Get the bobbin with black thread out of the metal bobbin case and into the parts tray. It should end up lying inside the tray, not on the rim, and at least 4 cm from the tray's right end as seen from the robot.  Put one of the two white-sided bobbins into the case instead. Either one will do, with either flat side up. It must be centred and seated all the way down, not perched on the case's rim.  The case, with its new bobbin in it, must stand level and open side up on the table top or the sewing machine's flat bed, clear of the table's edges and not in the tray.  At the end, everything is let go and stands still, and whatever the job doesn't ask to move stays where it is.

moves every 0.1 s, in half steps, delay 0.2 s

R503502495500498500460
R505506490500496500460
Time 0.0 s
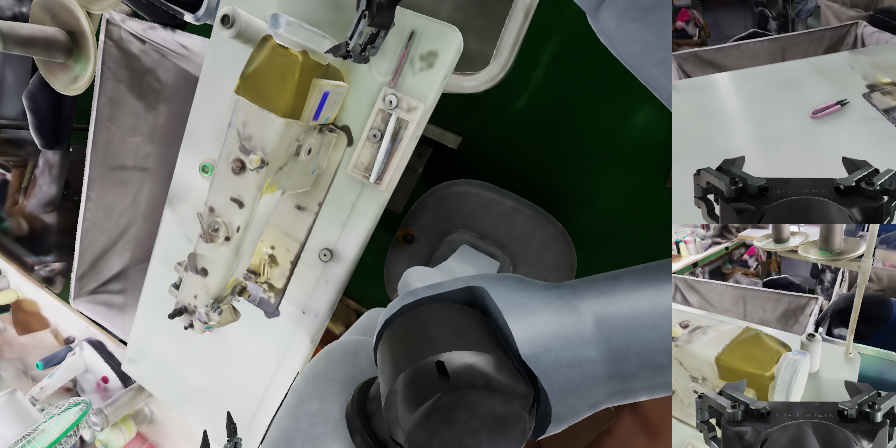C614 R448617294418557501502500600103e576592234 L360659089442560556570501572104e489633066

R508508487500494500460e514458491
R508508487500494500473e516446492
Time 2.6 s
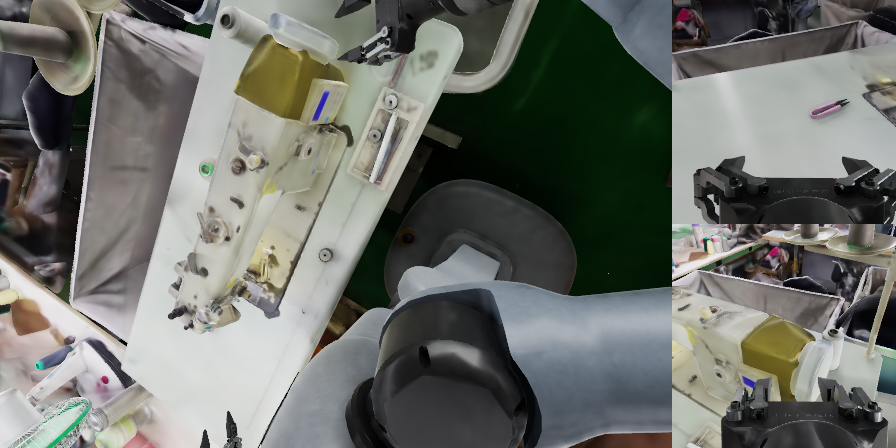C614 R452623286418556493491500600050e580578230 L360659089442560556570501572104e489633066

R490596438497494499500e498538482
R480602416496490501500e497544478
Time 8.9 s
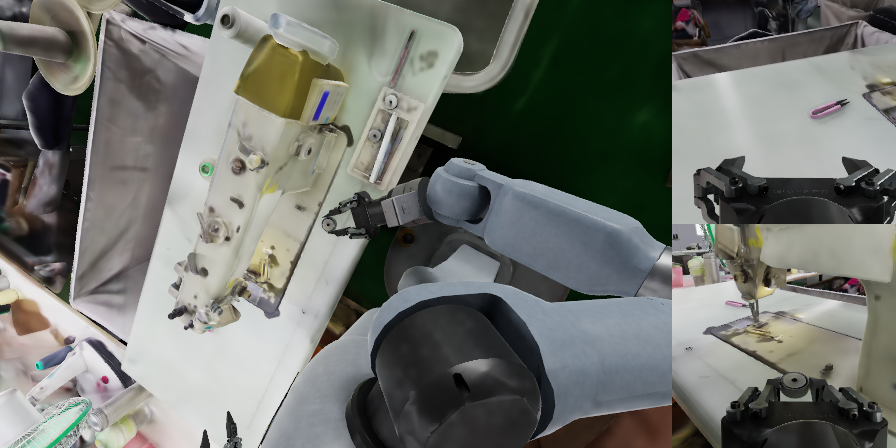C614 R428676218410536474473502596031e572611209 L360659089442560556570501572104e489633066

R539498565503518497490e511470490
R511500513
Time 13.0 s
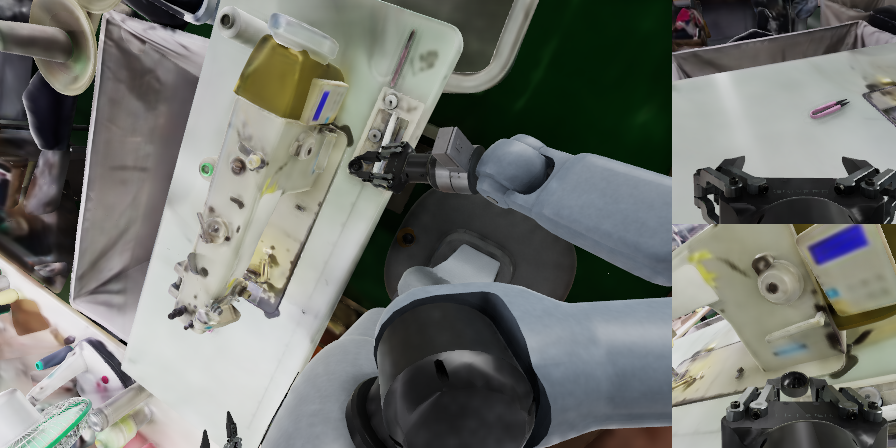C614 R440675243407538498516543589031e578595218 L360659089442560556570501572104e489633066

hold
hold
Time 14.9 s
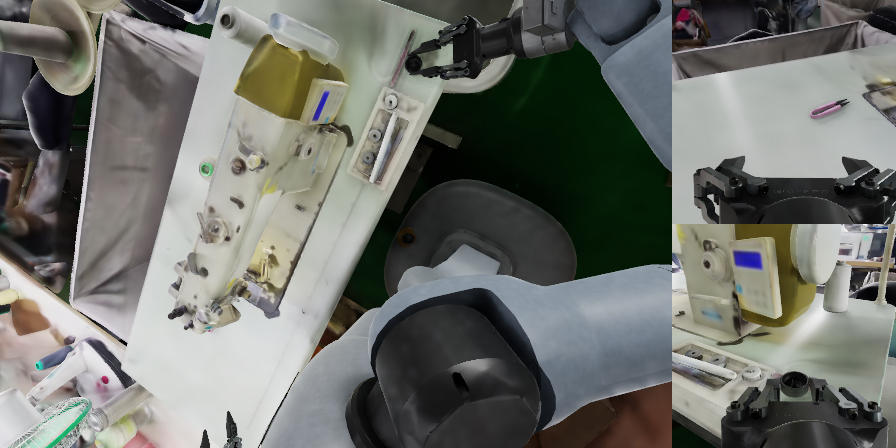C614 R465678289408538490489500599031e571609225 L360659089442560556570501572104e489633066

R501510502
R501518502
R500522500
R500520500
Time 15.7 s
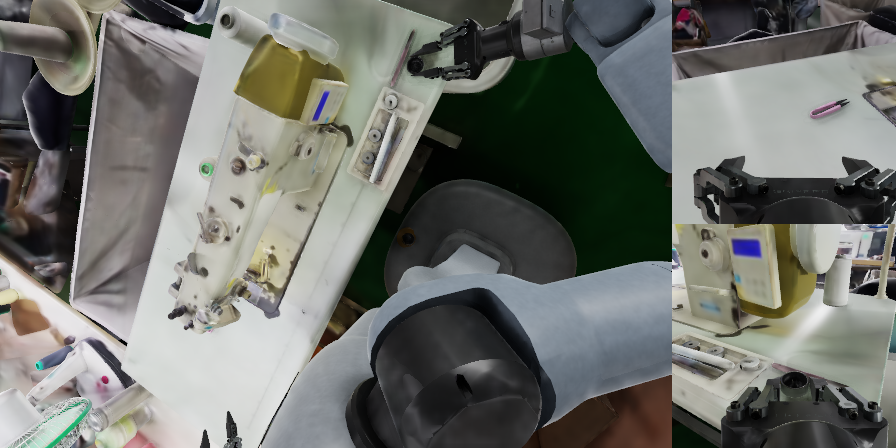C614 R466682289408538491490500599031e570611225 L360659089442560556570501572104e489633066

R500508500
R499506498498500501514
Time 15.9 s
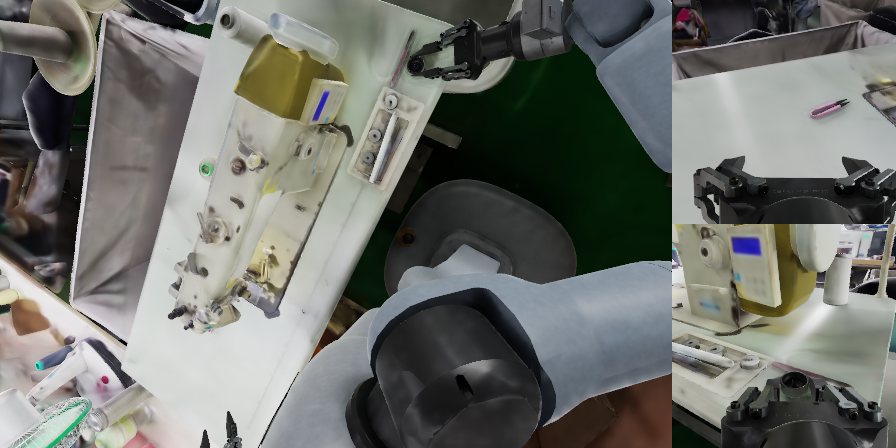C614 R466683289408538491490500599031e570611225 L360659089442560556570501572104e489633066

R499504498498500501514
R500500500500500500511
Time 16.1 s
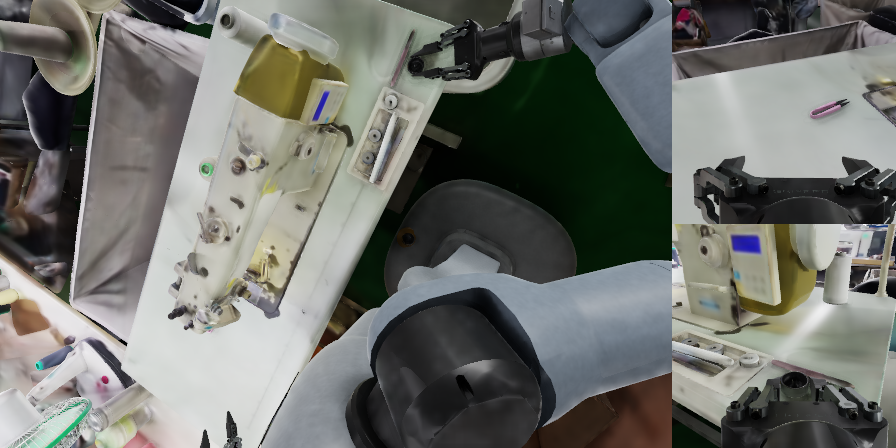C614 R466683289408538490490500599032e569612225 L360659089442560556570501572104e489633066

hold
hold
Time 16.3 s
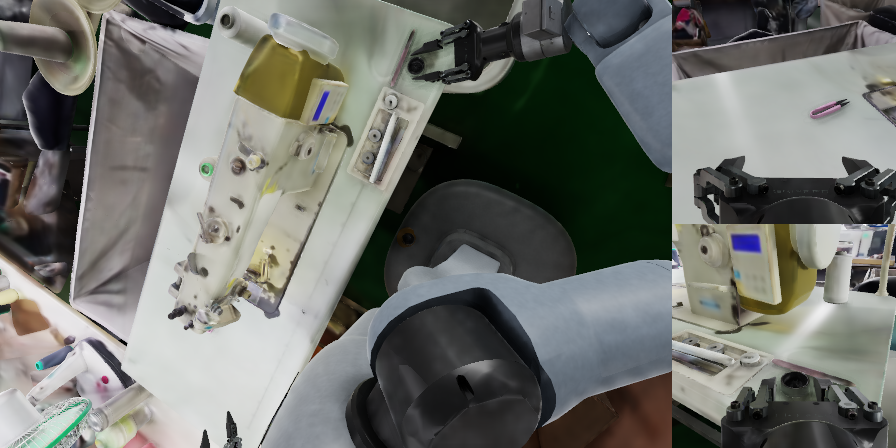C614 R466684289408538490490500599042e569612225 L360659089442560556570501572104e489633066

hold
hold
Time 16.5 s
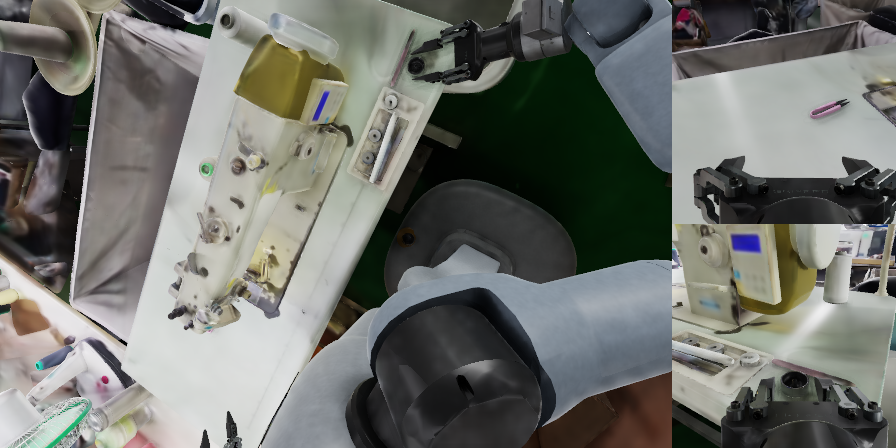C614 R466684289408538490490500599043e569612225 L360659089442560556570501572104e489633066

R503488501
R506478500
R508472499
R508472497
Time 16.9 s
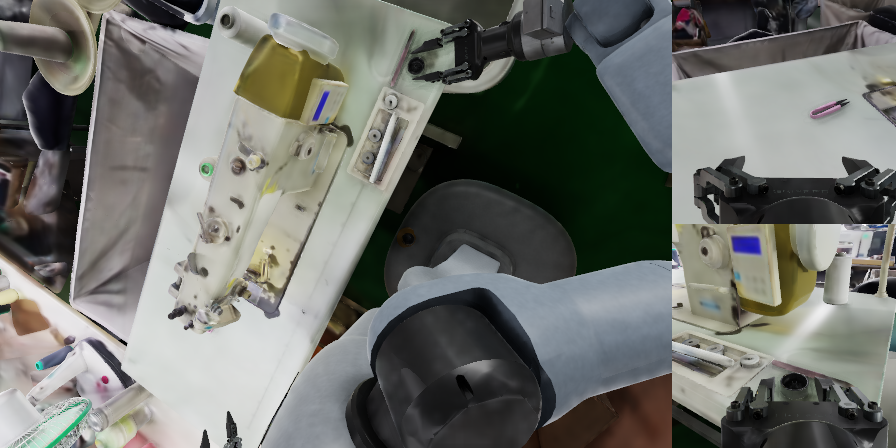C614 R466682289408538491490500599043e570611225 L360659089442560556570501572104e489633066

R504484499
R502496499
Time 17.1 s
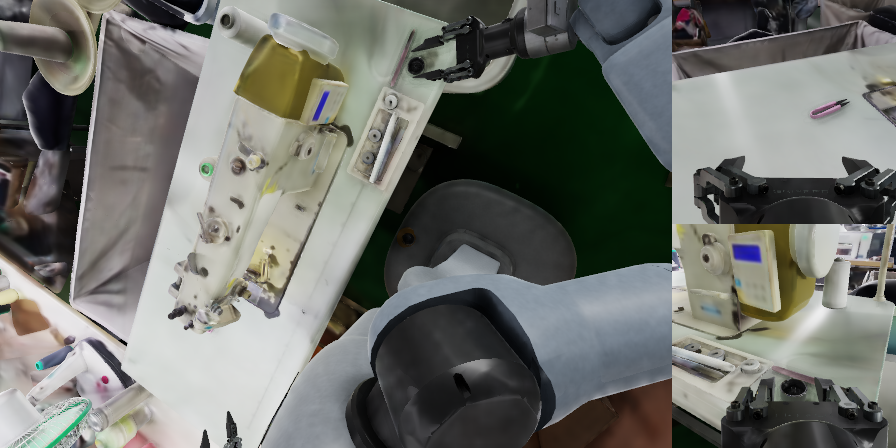C614 R467679289408538491490500599043e571610225 L360659089442560556570501572104e489633066

hold
hold
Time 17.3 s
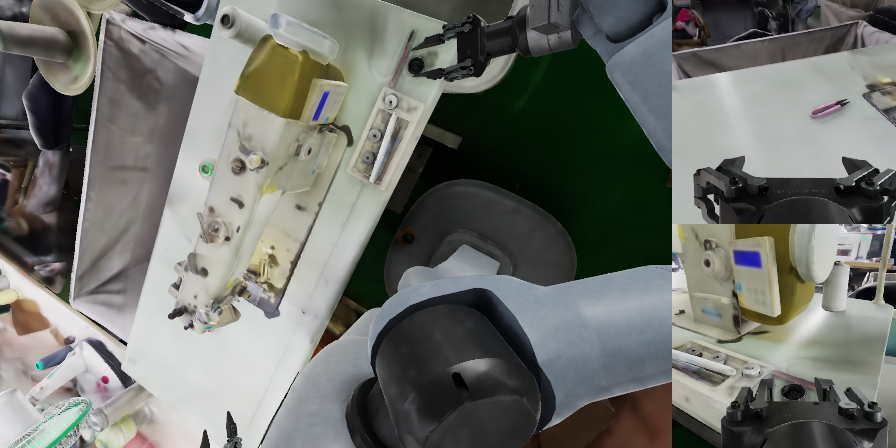C614 R467678289408538491490499599043e571609225 L360659089442560556570501572104e489633066

R490500491501492497500e499498515
R465498472506472487500e494488551
R440498447514446474500e486474596
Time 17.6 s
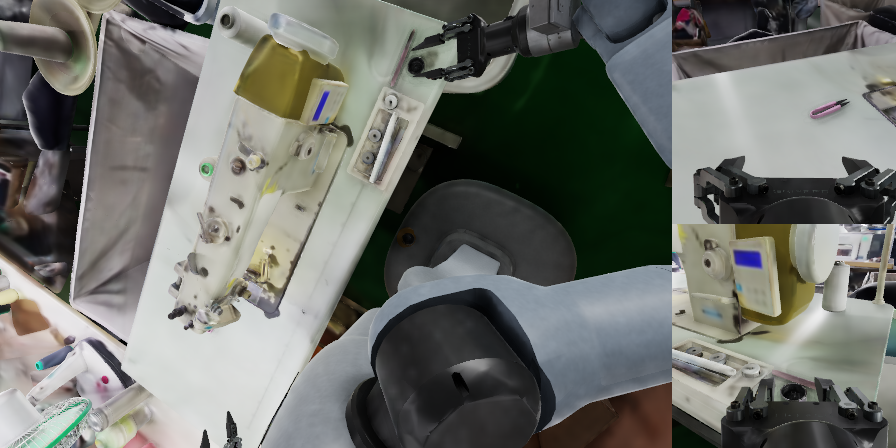C614 R467678289408538490489499599043e571609225 L360659089442560556570501572104e489633066

R430494431524426464500e471460632
R444498428531416456500e455446648
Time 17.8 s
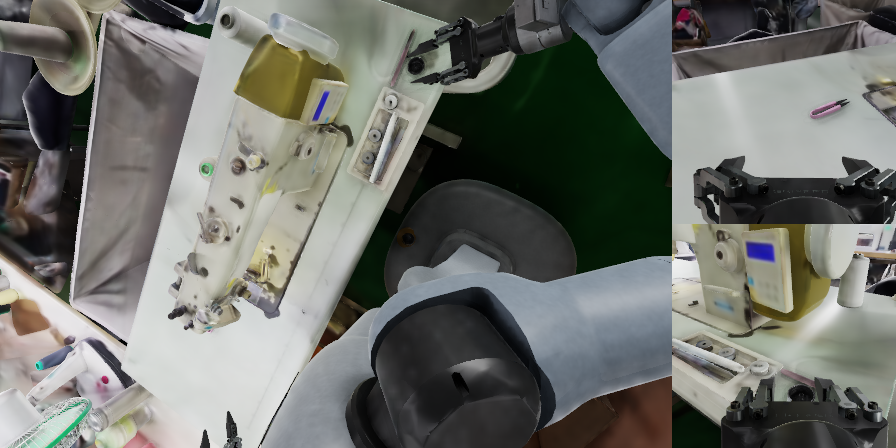C614 R464679285413545480476498597043e570607232 L360659089442560556570501572104e489633066

R467500439536416452500e439432651
R487498460542420454500e429426638
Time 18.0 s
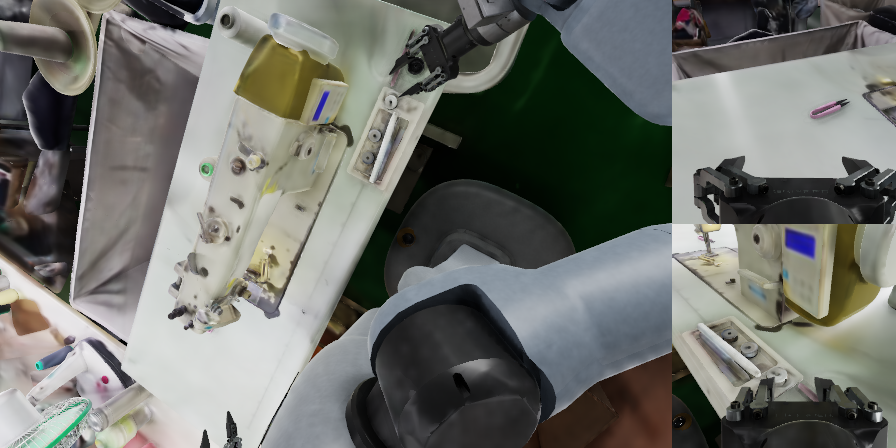C614 R458680279429560463450495587043e567602245 L360659089442560556570501572104e489633066

R500496481541432459500e429428615
R503492497536448469500e438440584
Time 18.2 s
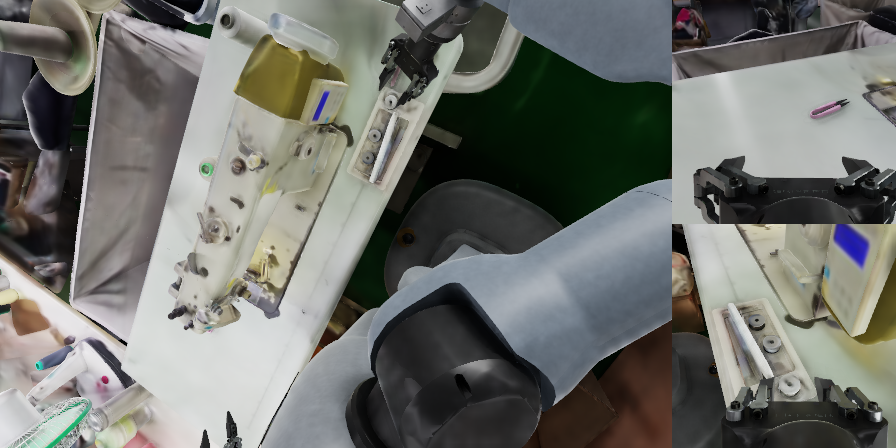C614 R455680274453576455427495568043e561595260 L360659089442560556570501572104e489633066

R502492499523468482500e460460550
R501496497508488493500e483484518
